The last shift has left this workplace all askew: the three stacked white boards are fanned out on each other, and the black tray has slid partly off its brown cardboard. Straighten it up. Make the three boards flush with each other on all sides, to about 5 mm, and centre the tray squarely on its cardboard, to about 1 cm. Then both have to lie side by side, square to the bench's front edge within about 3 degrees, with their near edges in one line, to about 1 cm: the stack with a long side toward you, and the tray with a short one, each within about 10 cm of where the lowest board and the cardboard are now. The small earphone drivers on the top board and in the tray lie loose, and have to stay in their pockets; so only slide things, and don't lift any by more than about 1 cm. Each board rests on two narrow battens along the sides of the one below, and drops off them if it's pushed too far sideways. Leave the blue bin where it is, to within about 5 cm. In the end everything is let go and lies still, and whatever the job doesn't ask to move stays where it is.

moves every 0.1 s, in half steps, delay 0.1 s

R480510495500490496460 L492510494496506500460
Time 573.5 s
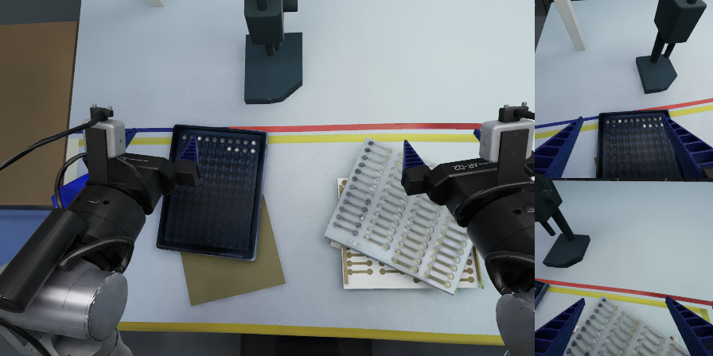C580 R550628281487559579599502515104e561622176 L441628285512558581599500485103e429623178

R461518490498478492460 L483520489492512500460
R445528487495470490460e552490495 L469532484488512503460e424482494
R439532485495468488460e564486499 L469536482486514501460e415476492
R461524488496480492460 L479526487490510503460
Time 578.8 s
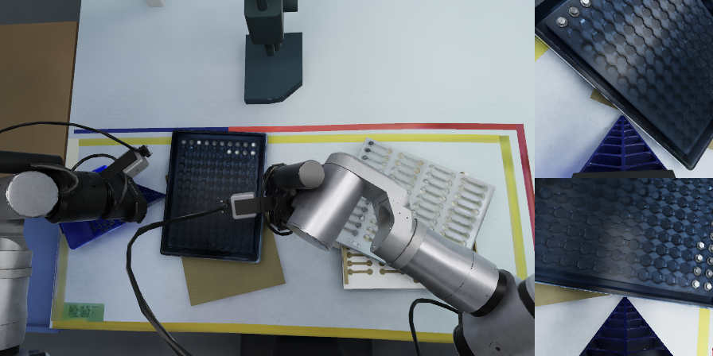C580 R479678263455589507485484598000e559605217 L422679261546588511562477425000e396604192

R495494474500490504500 L521498445508502502500
R495494472500492504500e518492505 L521496445508504500500
R495494472500492502500e518490507 L521496445508504500500
R491492482500492502500 L514496469
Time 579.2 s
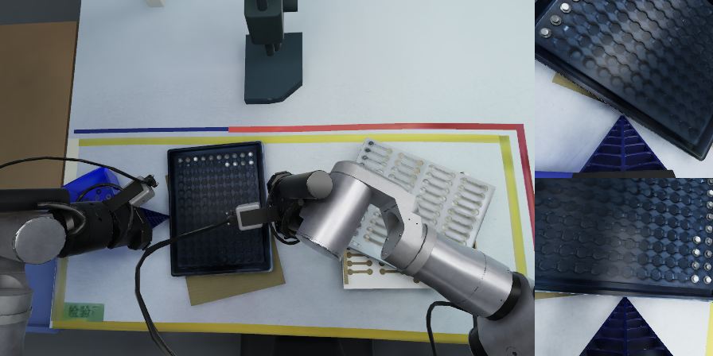C580 R480679259455589505480484597000e562604217 L425679250544589514561482423000e393605178

R489492485498494504500 L515496473504502500500
R491492484500494504500 L517496471506502500500
R493494482500494502500 L516498469
R491496486 L513496485e493492478
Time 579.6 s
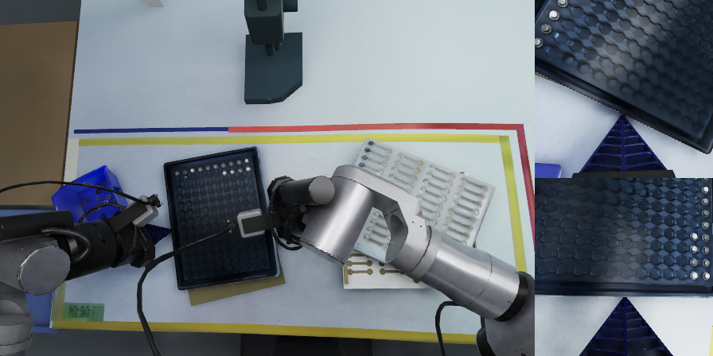C580 R481678256454589503477484596000e564604217 L426679243543589516560485421000e392605169

R492496490 L513496487504500498500e491490482
R491496488500496504500 L515496483
R491494488500496504500e508492508 L515498481502502498500
R489494489e507490510 L511496489
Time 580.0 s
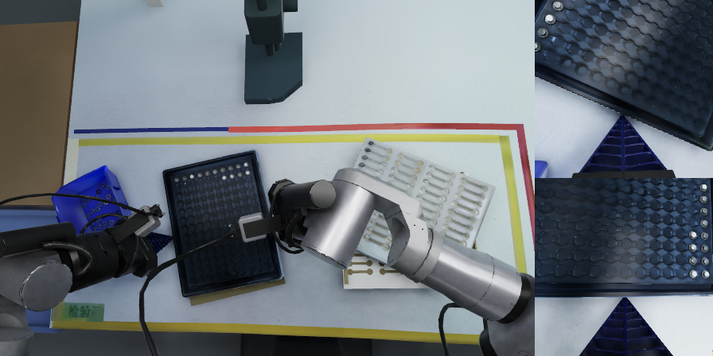C580 R481678254454589503475484596000e565604216 L427679239543589517560486421000e391603165

R490492493500496502500 L510496492504500500500
R490494491 L510496492
R490494493500496502500 L512496491
R492496490 L512496493
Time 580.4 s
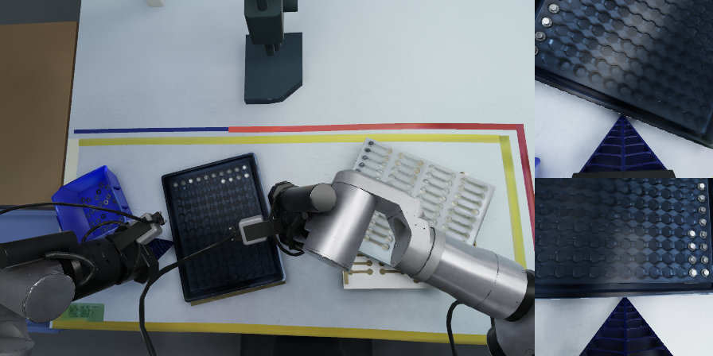C580 R481678254454589502474484595000e566603217 L427679237542589518560488421000e391603162

R492496492 L510496497
R492496494 L510496501
R492496494 L508496504
R492496494 L508496504
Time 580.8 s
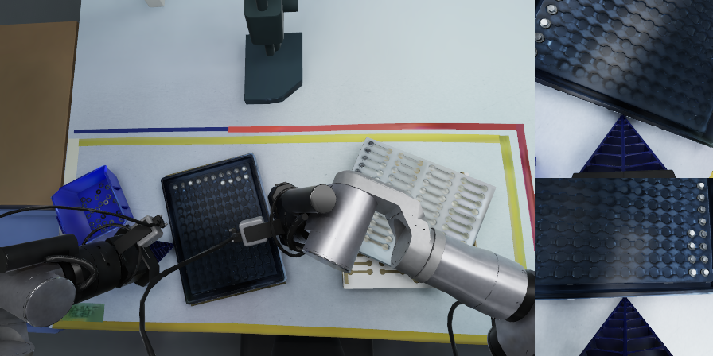C580 R481678253454589502473484595000e566603217 L428679236542589518560488421000e391602161

R490496495 L508496504
R492496496 L508496504
R492496496 L508496504
R492496496 L508496504
R492496496 L508496504
R492496496 L510496503
R492496496 L508496504
R492496496 L508496504
R492496496 L508496504
R496498496 L506498502
R500498498 L502500500
R504498500 L496500498
R508498504 L490500497
R508468506496508502500 L492480498500504504514
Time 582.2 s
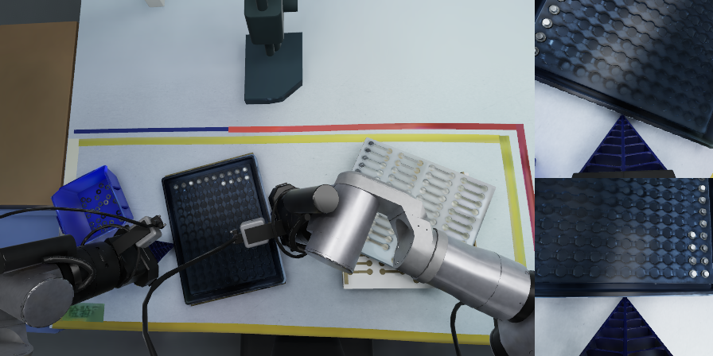C580 R482678252453588501472484595000e567602217 L428679236543588519560488421000e391602161

R506438506494516500500 L492462498498506508507
R514428505494516498500 L506460498499508510500
R524430501494516498500 L520468497499508512500
R530438502494516498500 L526472495499508510500
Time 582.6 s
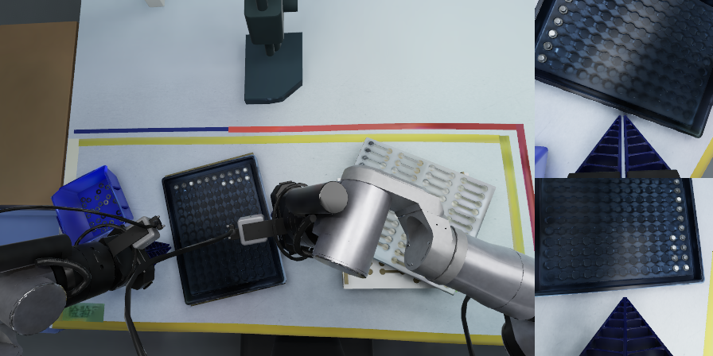C580 R483666252453588501482490598000e571600218 L428673235539591516557490419005e389600162

R546464494494516500500 L532484494498508508500
R566488489494516500500 L536496492499508510500
R575500482492516498500 L544498490498508508500
R546500492496510498500 L528498495500506504500
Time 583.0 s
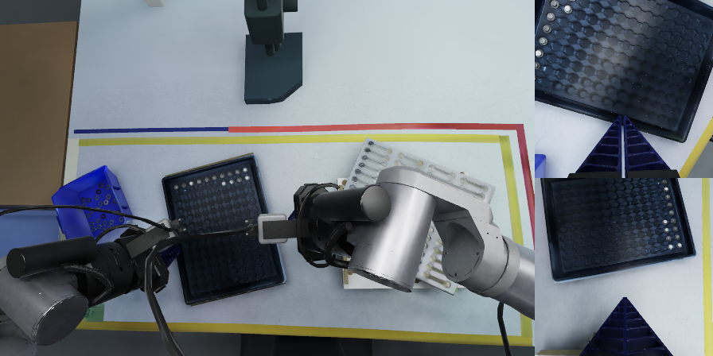C580 R493659249452588501494495600000e579598216 L436670234534593513554493416005e389601166

R548502492496510498500 L526500495498506506500
R563500487494516498500 L532502492498506508500
R575502484492518498500 L544498494498508508500
R544500490496510500500 L524500495498504506500
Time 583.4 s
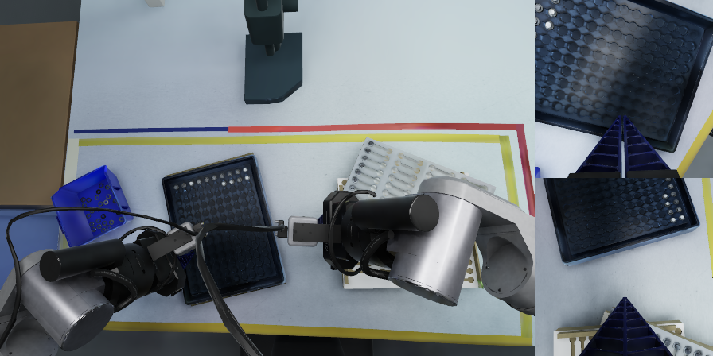C580 R504659246453588502503500600000e588596210 L442670233530595511551494414005e392604169

R546502492496512498500 L526498497500504504500
R561500487494516498500 L534502492498504508500
R575502486494518498500 L544500492498508508500
R546500494496510500500 L526500495498506504500e504500530
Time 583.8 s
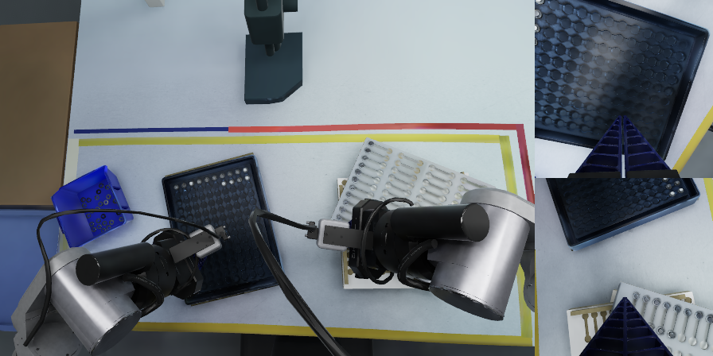C580 R515659242453588502512504599000e597594203 L449670231526596509548496413005e395607174

R546502492496510498500e524494467 L524500495498504506500e502498534
R563502487494516498500e534486454 L530500494499506510500
R577502480492518498500 L542498492498508508500
R548500492496510498500 L524500497498504506500
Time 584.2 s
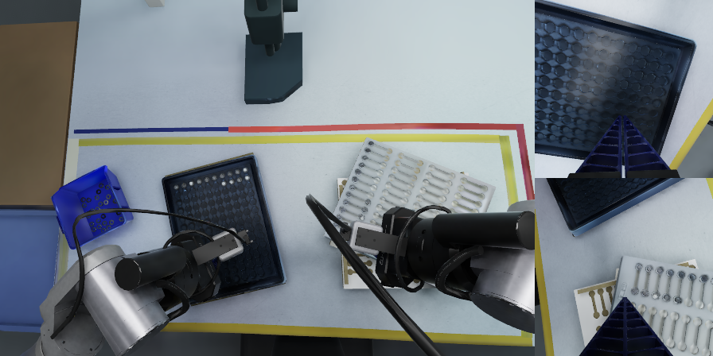C580 R526659239453588502521509597000e604591195 L456670230522597507545496411005e398609181

R548502492496510498500 L524500497498504506500e504494540
R563500487494516498500 L532502494498506508500e511494552
R577502484492518496500 L536502494499510510500
R546502492496510498500 L522502495498504506500
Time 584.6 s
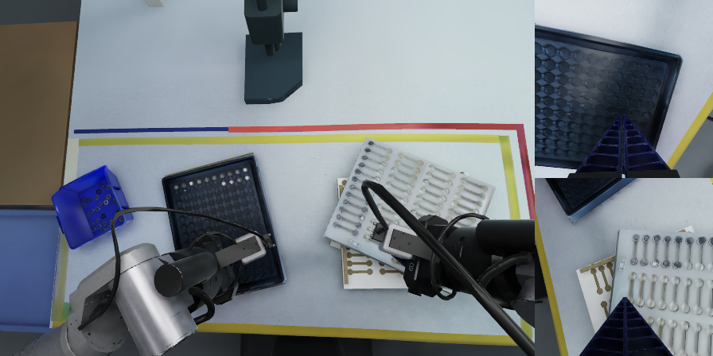C580 R537659236453588502530514594000e610585188 L463670229518598505541497409005e401609189

R550504491496510498500 L522500497498504506500
R565502485494516498500 L530502494499504510500e521492553
R579504484492518496500 L542500494498506508500e525488565
R550502491496510498500e511484473 L518502499500506506500
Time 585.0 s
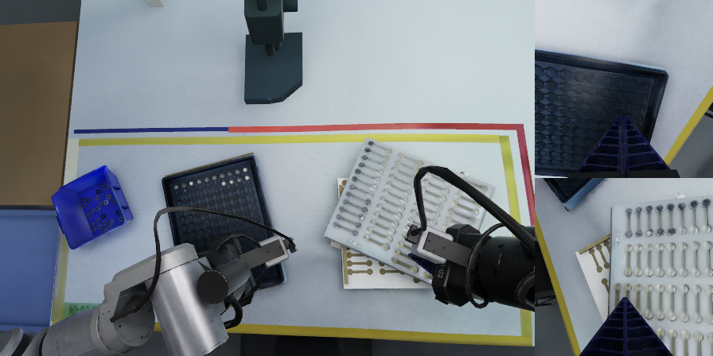C580 R547659232453588503539518590000e614578181 L470670227513599503539498408005e407610197

R552502493496512498500e509484472 L522502497500506506500
R565502485492516498500 L530502494499506510500e535492548
R579502484492518496500 L540500494499506510500e541486560
R552502491496510496500 L520500501500504506500
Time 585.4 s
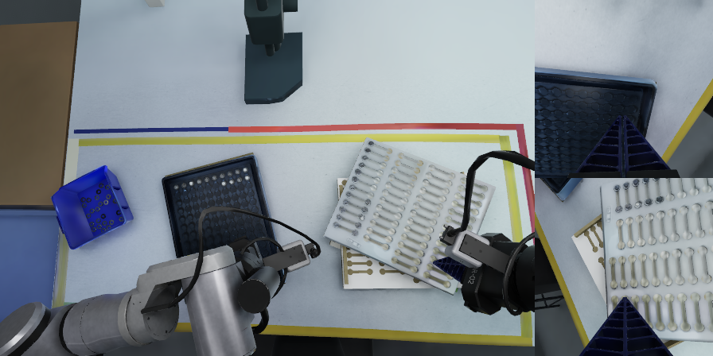C580 R558659229453588503547522585000e617573175 L477670226509600502535499406005e413609206

R552504489496510496500 L522502497498504506500
R565500485494514498500 L530502494499504510500e542486542
R581502482492518496500 L540500494499506510500e549480552
R552502489496512498500 L520500501500506506500
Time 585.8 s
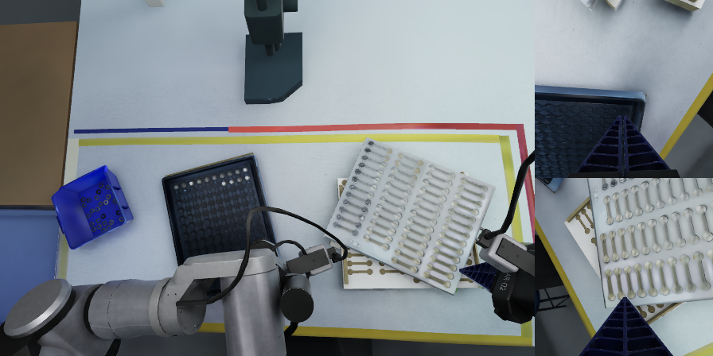C580 R569659226453588503554526580000e619567170 L484670225504600500532499405005e421607213

R548504490496510498500 L518504499500504506500
R553502487494512498500 L522508497498504508500e534480532
R558502489494512496500 L524506499498504506500e534474538
R548502490494510496500e499500484 L516504505502504506500
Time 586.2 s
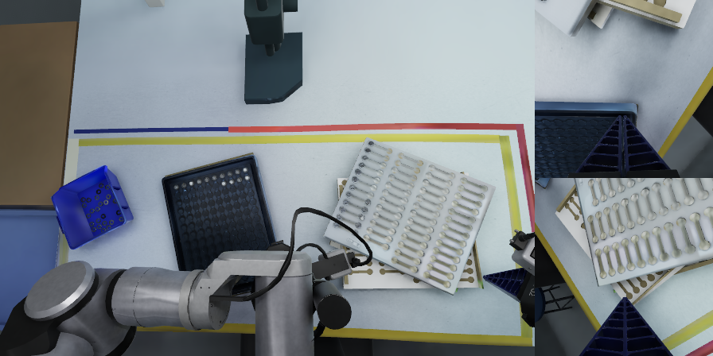C580 R578659223453588504560529574000e619563167 L489671223500600499528499404005e428604219

R540502490496508498500e499506486 L514504499
R526500495 L506504500500500504500e513476523
R520506497498504498500 L500508504e510468530
R518510497496504498500 L495512510502502504500
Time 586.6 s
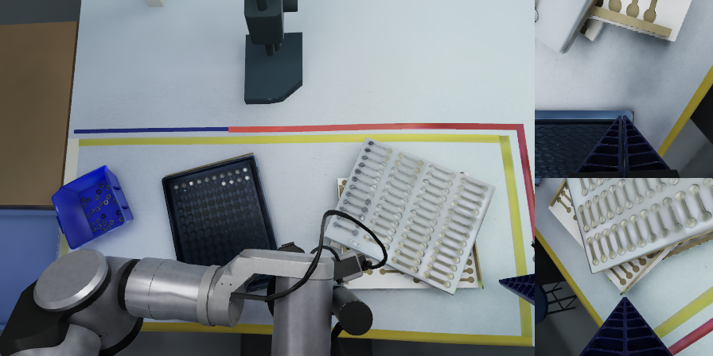C580 R584660222454588504564530571000e619563165 L493671223498600498527499404005e433601223

R518510495 L494512504
R516510495498504498500 L496510502500502504500e507480518
R514510495 L500508502e509474522
R514510495498504498500 L494508508
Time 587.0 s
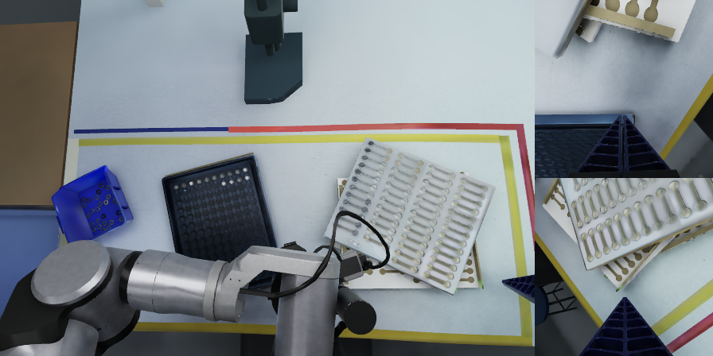C580 R586662221454589504566531569000e619564165 L493673223497600498525499403005e434598226

R516510497 L494510506500500504500
R514506497498502498500 L494508504
R510502497 L498502502e505486512
R506502498e498510496 Le501486512
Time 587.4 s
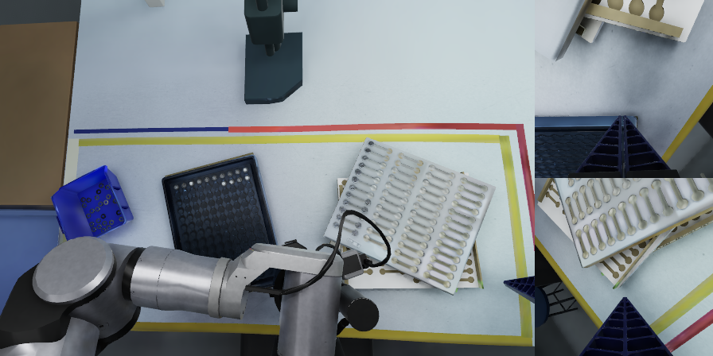C580 R587663221454589504567532567000e619565164 L493675223495600498525499403005e435596227

R506502498e498510496 L494500508
R506500502 L494502504
R508500502 L494502504
R504500500 L496502502
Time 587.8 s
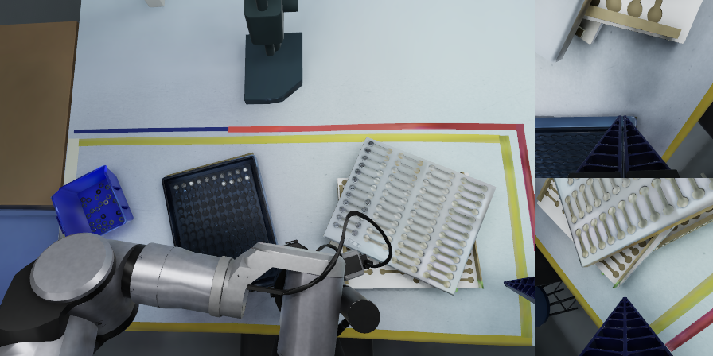C580 R588663221454589504567532567000e618566164 L493675223495600499525500403005e436595229

hold
hold
hold
hold
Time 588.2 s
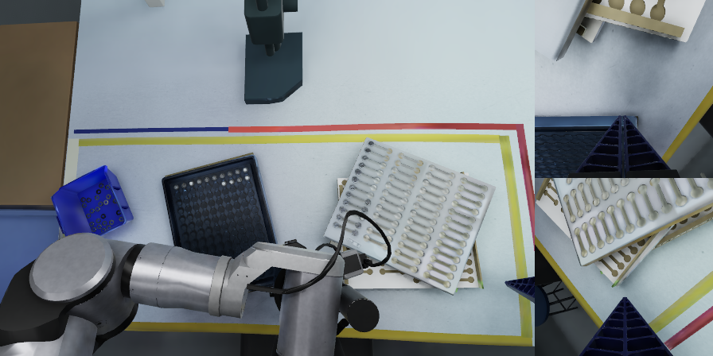C580 R588663221455589504567532567000e618566164 L492675223495600499525500403005e435595229

hold
L496512500
L496520500
L496520498
L498512498
L500510498
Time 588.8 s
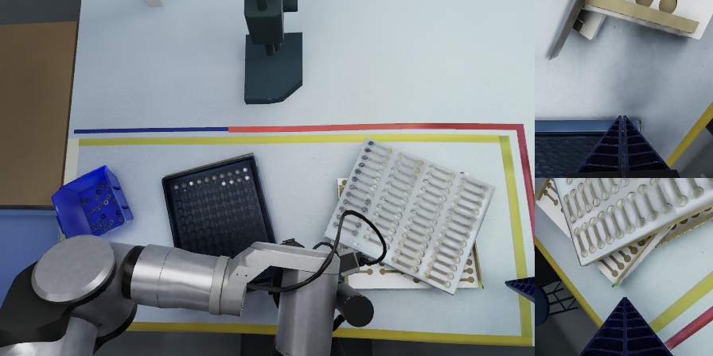C580 R588663221455589504567532567000e618566164 L491678224494600499525500403005e435596228

L502512498e504492506
L502512498e504492506
L502508502
L502508500
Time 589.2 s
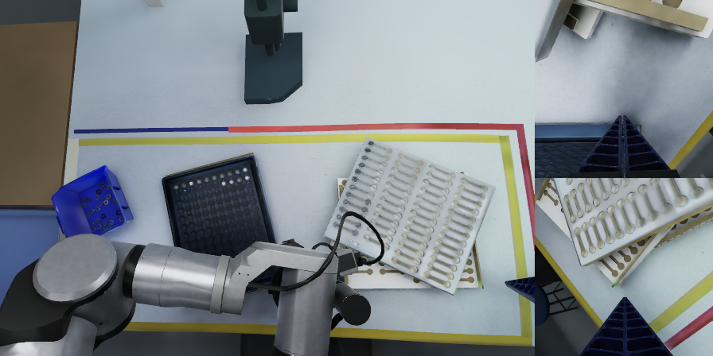C580 R588663221455589504567532567000e618566164 L491681223494600499525500403005e435595228

L504508498
L504508498
L504508498
L504508498
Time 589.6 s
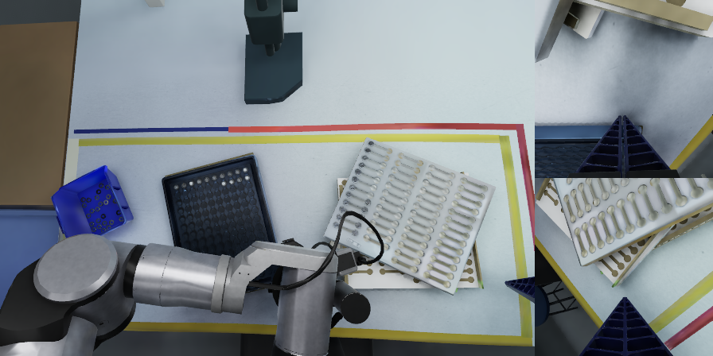C580 R588663221455589504567532567000e618566164 L491681224494600499525500403005e435595228

L504508498
L504508498
L504508498
L504508498
L504508498
L504508498
L504508498
L504508498
L504508498
L504508498
L504508498
L500504498
L498498496
L488498495
L480500491
L473500487500508500500
L471500481498514500500
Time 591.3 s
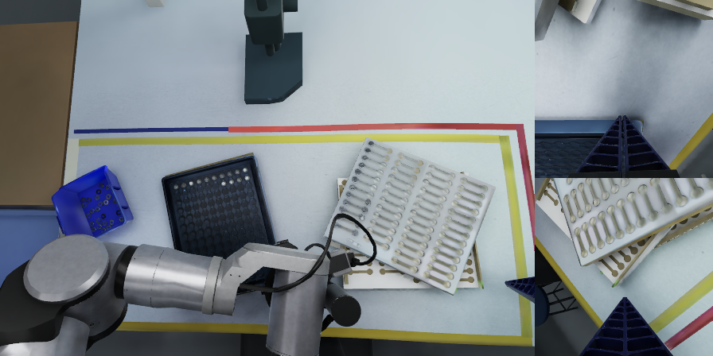C580 R588663221455589504567532567000e618566164 L488681223494600499524501403005e432595228

L469500480498514500500
L467500480500514498500
L481500487500510498500
L483500487498508500500
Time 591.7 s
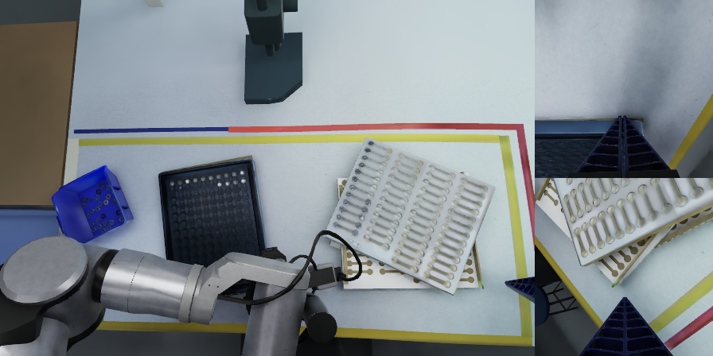C580 R588663221455589504567532567000e618566164 L481681220495600500515500401005e426594228

L481500487500510500500
L479500489500510500500
L488500491498506500500
L490500495500504500500
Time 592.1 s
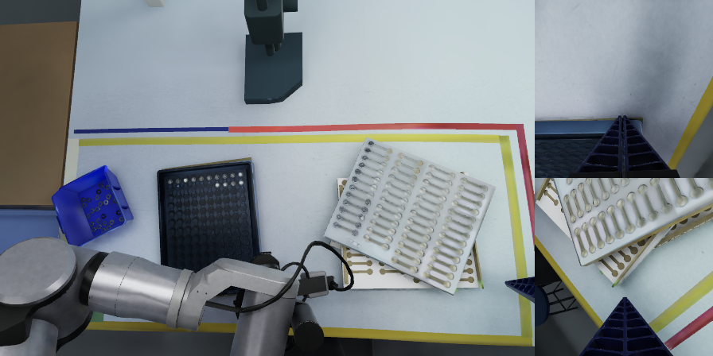C580 R588663221455589504567532567000e618566164 L478681218495600500509500400005e423593227

L490500493500506500500
L490500493
L490500495498504500500
L488500495498506500500
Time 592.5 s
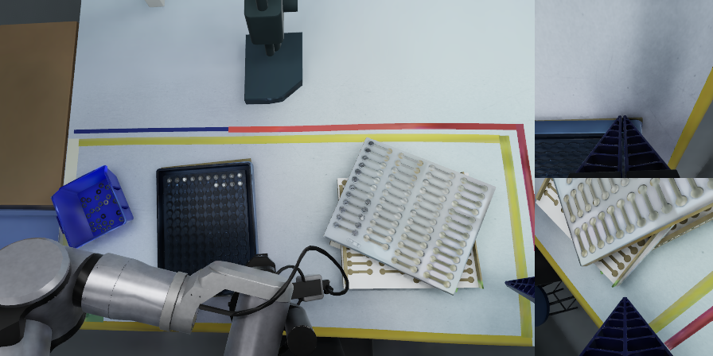C580 R588663221455589504567532567000e618566164 L476681217495600500507500400005e421593227

L488500493500506500500
L494500494
L498500496
hold
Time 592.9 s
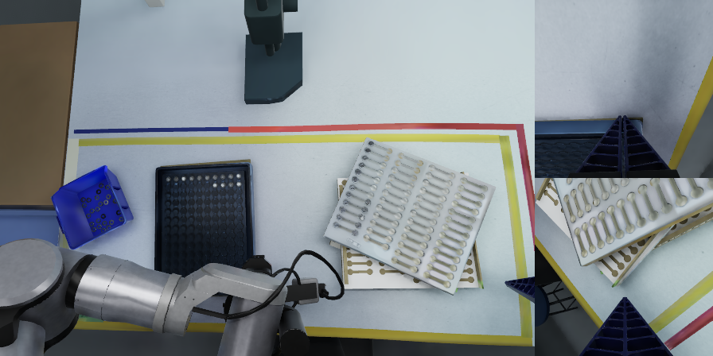C580 R588663221455589504567532567000e618566164 L474681216494600500504500400005e420592227

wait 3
L496500496498502500500
L490500495500504500500
L488500495500506500500
L488500493500506500500
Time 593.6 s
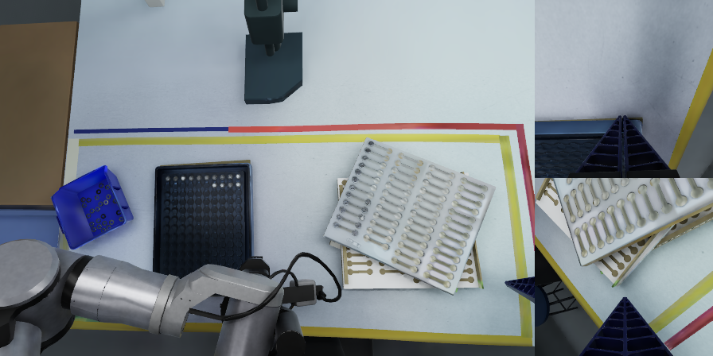C580 R588663221455589504567532567000e618566164 L473681216495600500502500400005e418592227

L486500495500504500500
L486500495500506500500
L500494500
L514490501
